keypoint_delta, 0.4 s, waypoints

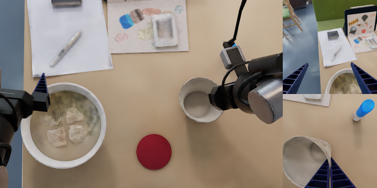R 192 932 155, -25 95 19, 94 19 28, 5. L -262 799 179, 8 59 81, 99 0 -11, 103. Camera 1031, 0 99 17, 100 0 0

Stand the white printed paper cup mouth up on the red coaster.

R422492436496501477482499485
